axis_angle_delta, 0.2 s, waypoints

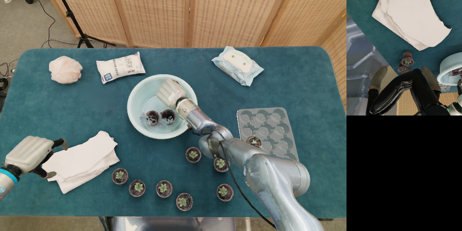R 582 -37 83, 7 -5 -100, 70 72 1, 51, tips -20 91 124, -36 133 144, -29 81 87, -42 78 75, -55 82 61. L 359 327 177, -18 -49 -85, 94 -33 0, 68, tips 33 80 127, 49 138 137, 46 76 89, 53 76 66, 69 76 56. Camera 209 -26 859, 37 0 -93, -6 -100 -2

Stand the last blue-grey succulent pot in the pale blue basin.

right position: -0.2 0.0 -2.8; rotation: -0.25 0.23 0.94 1.1; gripper: 4.0; thumb: 0.0 0.0 0.0; index: 0.0 0.0 0.0
left position: -0.1 0.0 0.0; rotation: -0.42 -0.68 -0.60 0.1; gripper: 7.4; thumb: 0.0 0.1 -0.1; index: 0.0 -0.2 0.0
